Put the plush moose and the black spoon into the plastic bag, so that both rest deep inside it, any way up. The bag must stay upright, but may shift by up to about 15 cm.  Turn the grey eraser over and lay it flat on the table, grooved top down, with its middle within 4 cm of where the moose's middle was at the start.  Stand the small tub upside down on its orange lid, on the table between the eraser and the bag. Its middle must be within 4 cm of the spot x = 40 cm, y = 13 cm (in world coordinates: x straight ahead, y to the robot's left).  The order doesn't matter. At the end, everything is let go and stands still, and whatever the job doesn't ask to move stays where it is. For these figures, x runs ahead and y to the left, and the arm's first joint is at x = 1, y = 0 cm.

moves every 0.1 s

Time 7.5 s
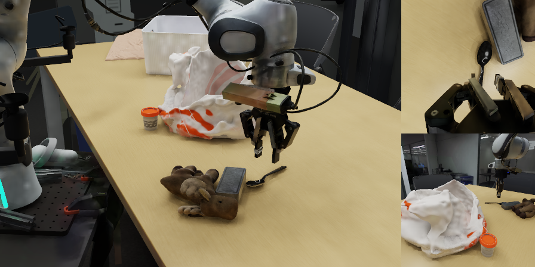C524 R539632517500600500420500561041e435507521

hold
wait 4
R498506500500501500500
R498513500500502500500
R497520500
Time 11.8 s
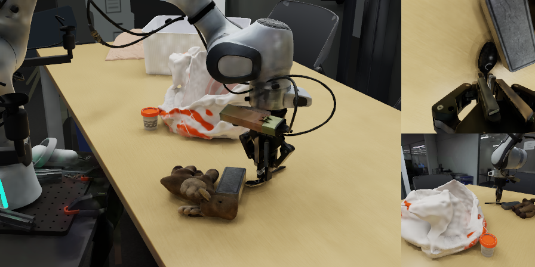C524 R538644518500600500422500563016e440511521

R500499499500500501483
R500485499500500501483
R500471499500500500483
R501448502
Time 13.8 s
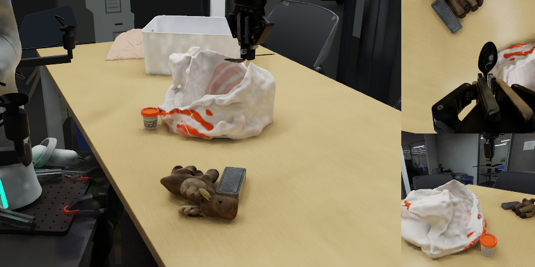C524 R528582551500600500437500577016e412497526

R491493545500505500490
R491497546500505500490
R490500546500505500490
R490503546500505501490
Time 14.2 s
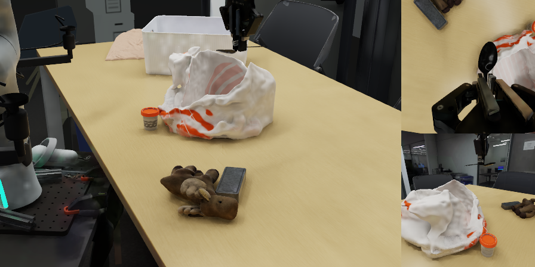C524 R524581565500600500441500581016e411497528

R491505546499505501490
R491507546499505501490
R493510547500504500490
R494511547500504500490
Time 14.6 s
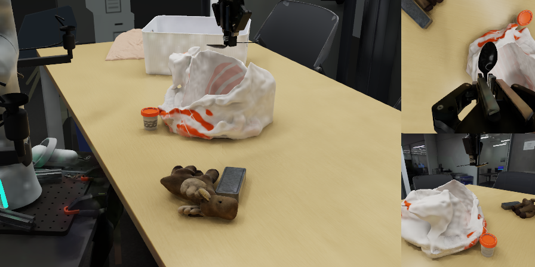C524 R519582579500600500445500584016e411497530

R496511546500504500490
R501509535500503500490
R504509532501503499490
R505508529501503499490
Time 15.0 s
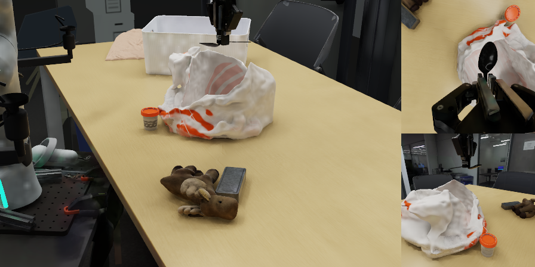C524 R515584588499600499449500586016e412497532

R506508527
R506507526
R507506522
R508506520501501499490
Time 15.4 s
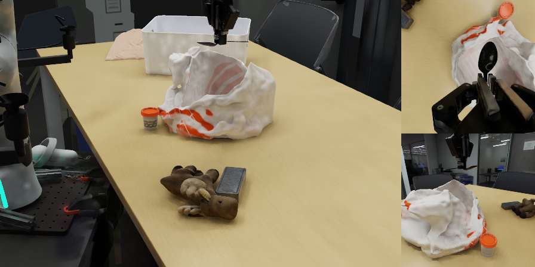C524 R514585593499600499450500587016e413498534

R508506518
R508506518
R508506518
R507505519501501499490
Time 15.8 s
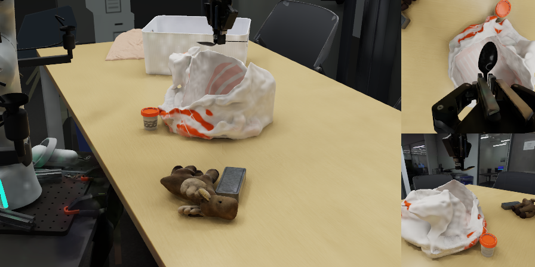C524 R513585596499600499451501587016e413498534

R508505518
R508505515
R509505512
R509505510
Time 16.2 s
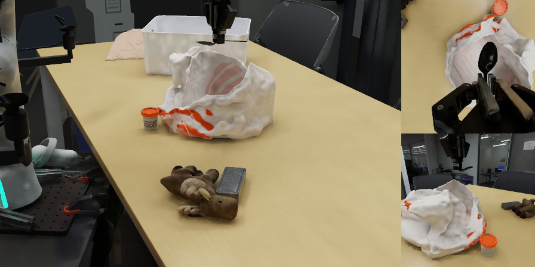C524 R513585598499600499452501588016e414498535

R509504510
R509504510
R508504508
R506503506
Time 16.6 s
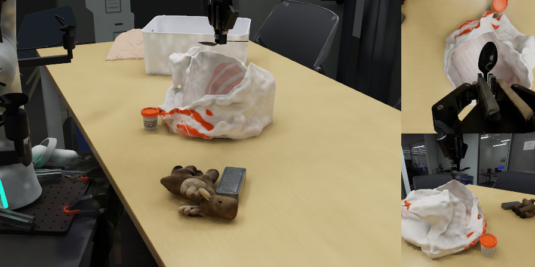C524 R515586600499600499452500588016e415499535

R503502503
hold
hold
R499498498
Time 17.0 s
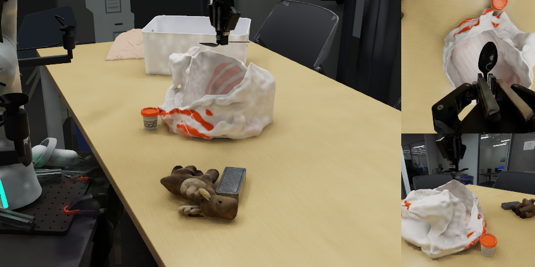C524 R516587601500600500452500588016e417499536

R499498498
R499499498
R499499498
R498499498
R498499498
R498499499
R498499499
R498507499
R497515499
R497528500
R497538501
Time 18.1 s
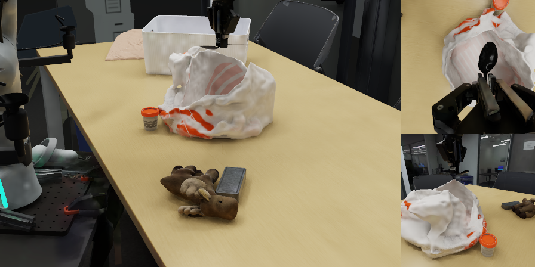C524 R515590600500600500452500588016e417499536

R497545502
R498549502
R499550502
R499549502
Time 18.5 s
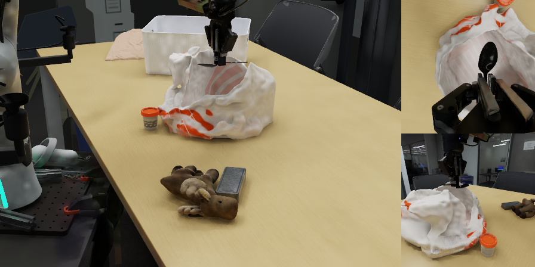C524 R514603601500600499451500587016e419501537

R499548502
R499547502
R500547502
R501547501
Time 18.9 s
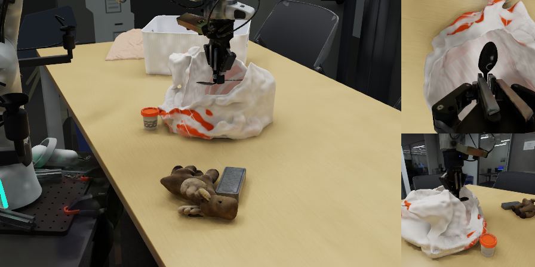C524 R514616601500600499451500587016e423503539

R501548501
R501546501
R501535501
R501530501
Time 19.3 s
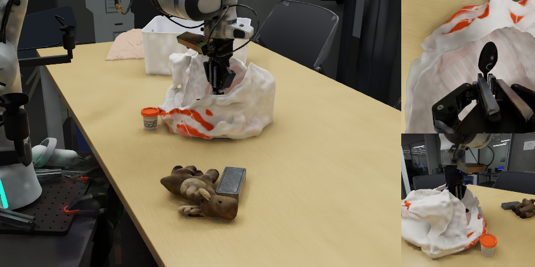C524 R514627601499600499451500587016e428505541

R501526501
R501524501
R501523501
R501519501
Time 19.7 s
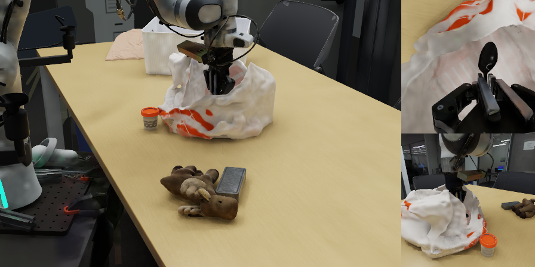C524 R514633601499600499451500587016e430507542

R501516500
R501515500
R501515500
R500515500
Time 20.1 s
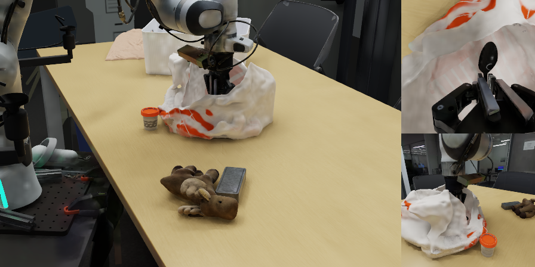C524 R514636601499600499451500587016e432508542

R500516500
R500513500
R500510500
R501508500
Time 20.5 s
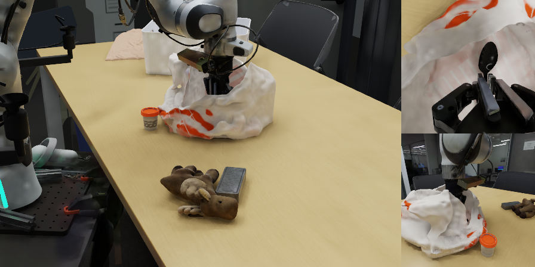C524 R514638601499600499451500587016e433509543

R501506500
R500505500
R500504500
hold
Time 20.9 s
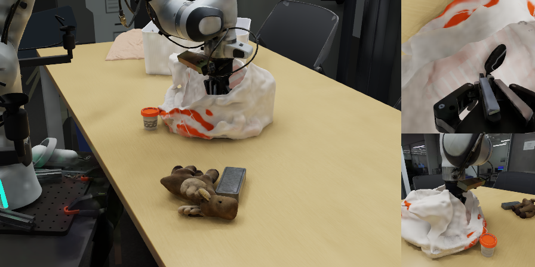C524 R514640601500600500452500588005e433509543

R500500500500500500489
hold
hold
R500500500
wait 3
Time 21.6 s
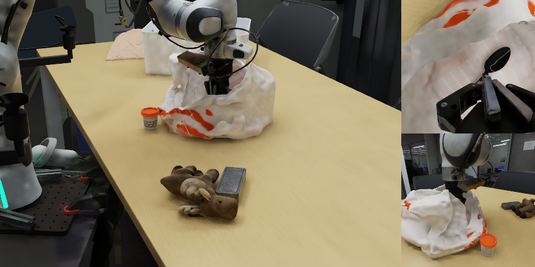C524 R514640601500600500452500588000e433509543

R500486500500500500540
R500472500500500500540
R500449498500500500540
R497429496500501501540
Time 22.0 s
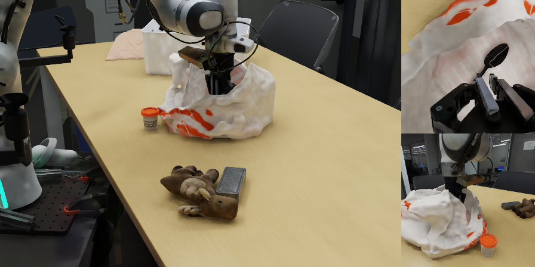C524 R515634601501600499452501588025e431508542

R493426487500503502540
R489430480501505502539
R486447470501507503530
R484462462501509503521
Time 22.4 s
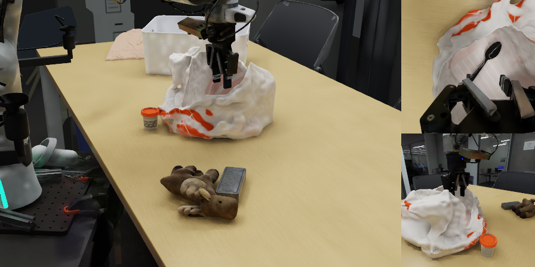C524 R516614596503600498456503590062e421502537

R482477456502510504511
R480486453502511504500
R479491452502512503500
R478492453502512503500
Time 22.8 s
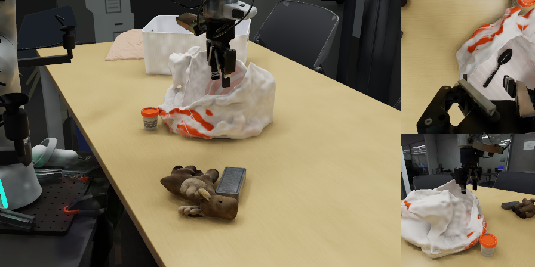C524 R514611582502600498466503594069e415498533

R478494454502513503500
R479495455502513502500
R480497455503513502500
R481499456503513501500
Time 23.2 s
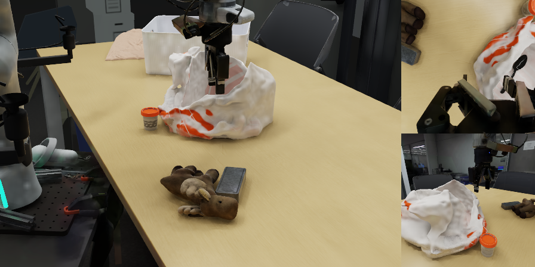C524 R511610568500600497478503598069e409496529

R482500456503513501500
R483502457503513500500
R483503458503512500500
R484504458503512500500
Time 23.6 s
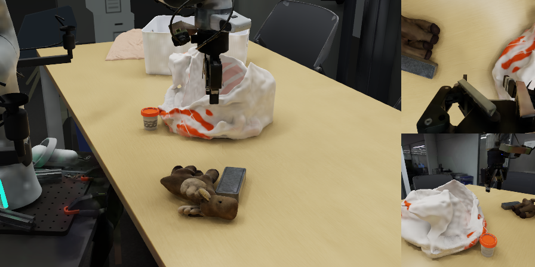C524 R508612554500600497491503600069e404495526

R484504458503513500500
R485505458503513500500
R485505459503513500500
R485506459503512500500
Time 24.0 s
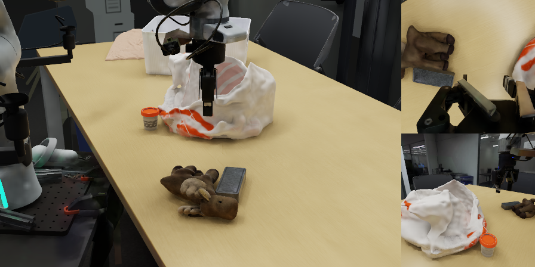C524 R505614540499600498503502600069e400494523

R486506459503512499500
R486506459503513499500
R486506458502513499500
R486506458502513500500
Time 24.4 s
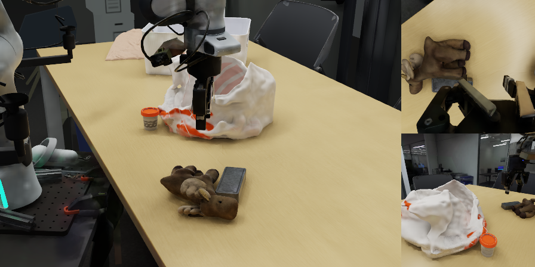C524 R502617526499600499516501599069e398494521

R487507458502512500500
R488507457501512499500
R488507457501512499500
R488506459501511499500
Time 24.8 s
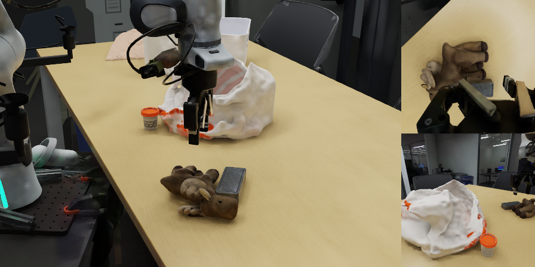C524 R500619513499600500528500596069e397494520

R490504470500508499500
R491503474500507500500
R492502478500506500500
R493502478500506500500
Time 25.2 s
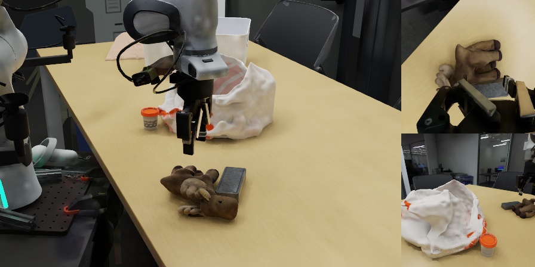C524 R498621505499600500535500594069e397494519

R494502479500505500500
R495502484500504500500
R495502487500503500500
R496503488
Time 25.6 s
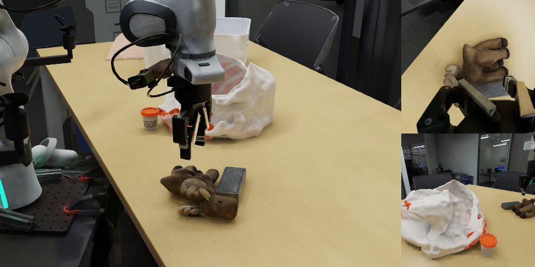C524 R497621501500600500539500592069e397494518

R496503488500503500500
R496503487
R496504487500503500500
R496504489
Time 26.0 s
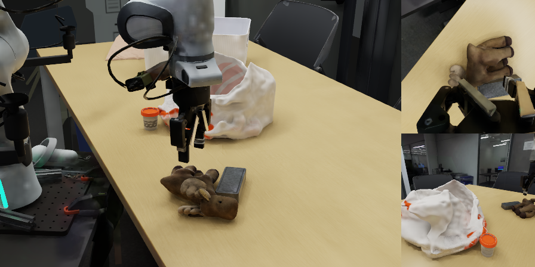C524 R497621498500600501542500591069e397494518

R497503492
R498503494
R498502496
R498502496
R498502496
R498502496
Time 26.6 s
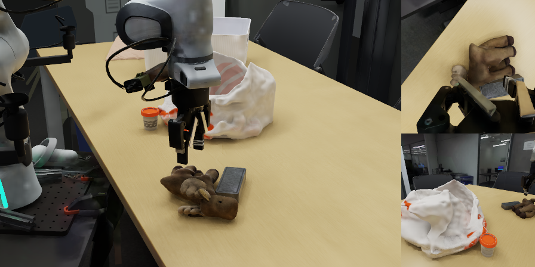C524 R496622497500600501543500590069e397494518

R499502497
R500502498
hold
hold
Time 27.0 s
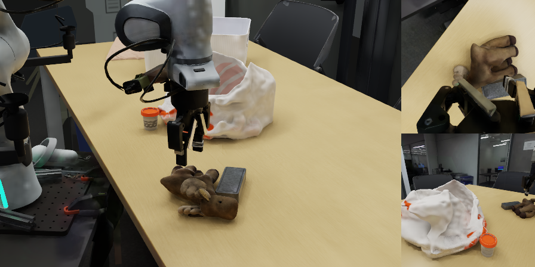C524 R496622496500600500543500590069e397494518

hold
hold
hold
hold
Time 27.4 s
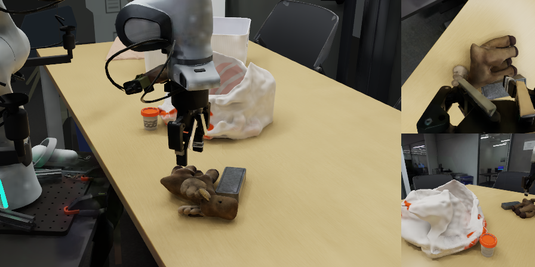C524 R496622496500600500543500590069e398494518

R500506500
R500512500
R500523501
R499529501
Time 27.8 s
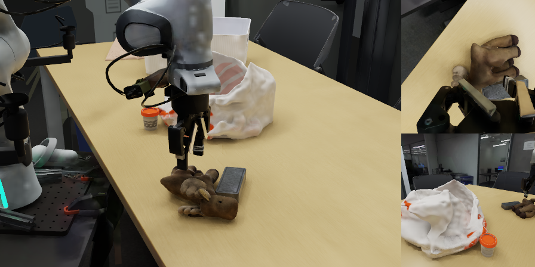C524 R496626496500600500542500591069e400494518

R499526501
R499523501
R500519501
R500516502
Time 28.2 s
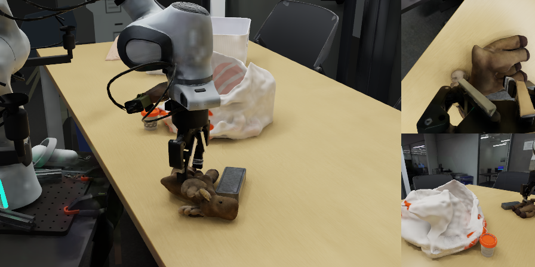C524 R496633496499600499542501591069e405495517

R500514502
R500510502
R500509503
R500509503
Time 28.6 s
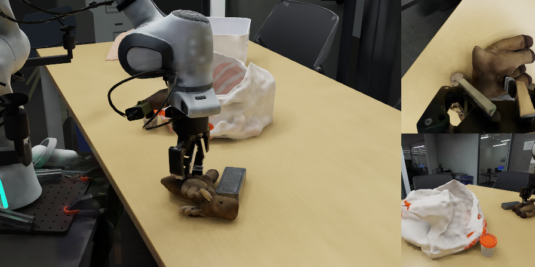C524 R496636496499600499541501591069e408496517

R500509503
R500510503
R500507503
R500504503
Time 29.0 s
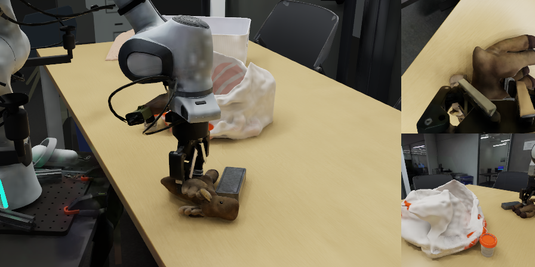C524 R496639496499600499541502591069e410496517

R500502503
R500500503
R500500503
R499500502
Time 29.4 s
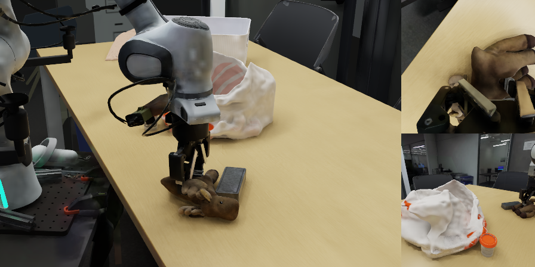C524 R496639496500600500542500591069e410496517

hold
hold
hold
R499499501499500500460
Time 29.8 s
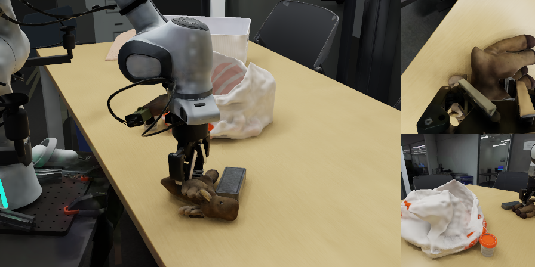C524 R496639496500600500542500591067e410496517

R500499501499500500460
R499499501499500500460
R500499501499500500460
R500498501499500500460
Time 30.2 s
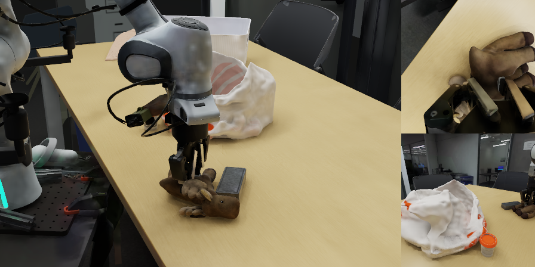C524 R496639496500600500542500591044e410496517

R500498501499500500460
R500498501499500500460
R500498500499500500460
R499484500
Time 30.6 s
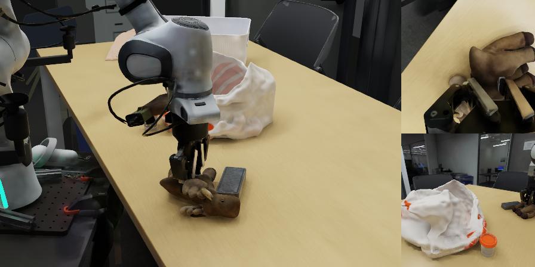C524 R496639497500600500542500591044e409496517

R499471500
R500456509500502501490
R500445517501504501490
R502448527501505501490
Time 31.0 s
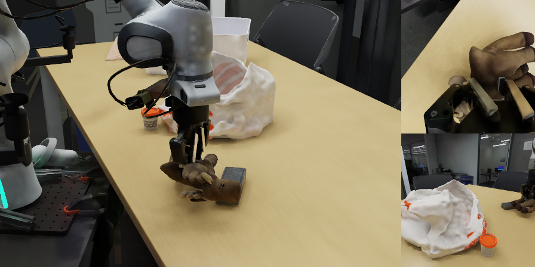C524 R497629499500600500543500590044e402495518

R504456534501506502490
R504468540501507503490
R505476542501507504490
R506480543502508504490
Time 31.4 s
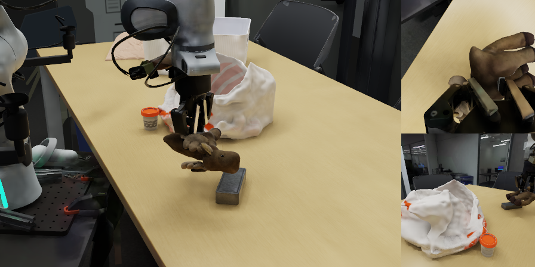C524 R498619511500600500548500588043e395494520

R507481544502508504490
R507481545503508504490
R508480546503508504490
R508479547503509504490
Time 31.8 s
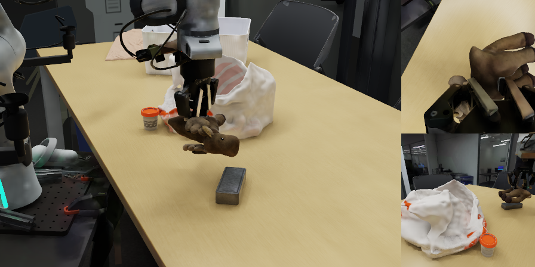C524 R499614523498600500554501584043e394494521

R508479547504509504490
R507479548504509504490
R507480548504508504490
R507480548504508504490
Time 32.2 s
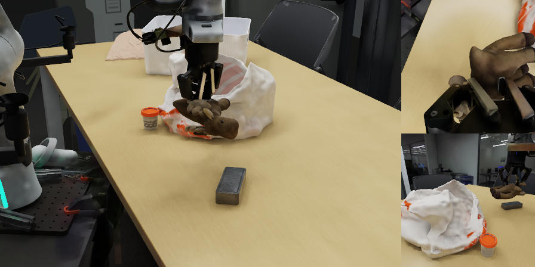C524 R501609536497600502560500580043e394494523

R508480548504508504490
R508481549504509504490
R509482549504509505490
R509483550504508505490
